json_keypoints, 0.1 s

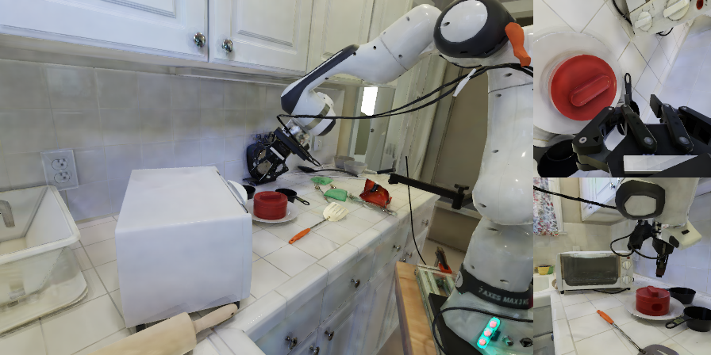R 634 -211 139, 55 29 -78, 78 17 61, 40. Camera 315 636 417, 30 -90 -30, -94 -34 6
{"arm": {"points": [568.0, -244.9, 233.1, 610.9, -215.6, 120.8, 657.6, -205.6, 157.4]}}

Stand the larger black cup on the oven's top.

{"arm": {"points": [591.7, -292.2, 223.1, 639.1, -289.2, 108.8, 675.5, -253.8, 140.6]}}
